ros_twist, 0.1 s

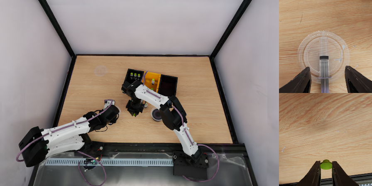R 218 47 56, -29 6 -96, -19 -98 0, 15. L 208 187 72, 61 -4 -79, -4 -100 2, 41. Camera -133 -22 968, 49 5 -87, 11 -99 0

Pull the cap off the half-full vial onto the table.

right_twist: {linear: {x: 0.003, y: 0.003, z: -0.039}, angular: {x: 0.03, y: 0.00, z: 0.00}}
right_gripper: {position: 0.000}
left_twist: {linear: {x: 0.000, y: -0.004, z: 0.002}, angular: {x: 0.02, y: 0.01, z: -0.03}}
left_gripper: {position: 0.042}
